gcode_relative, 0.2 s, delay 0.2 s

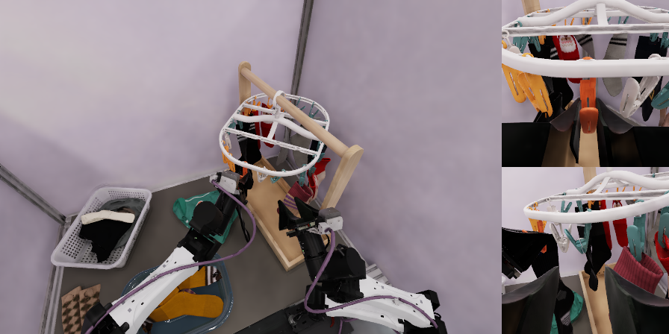R 215 -271 404, 93 -10 36, -5 -99 -15, 46. L 361 -193 400, 66 -70 29, -73 -69 -1, 13. Camera -59 -41 916, 63 -26 -73, -38 -92 0

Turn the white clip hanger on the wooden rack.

T1 G91 G1 X0.0 Y0.0 Z0.0 A0.0 B0.0 C0.0 S46.5
T2 G91 G1 X4.6 Y2.9 Z-0.1 A-0.1 B0.0 C-1.1 S0.0
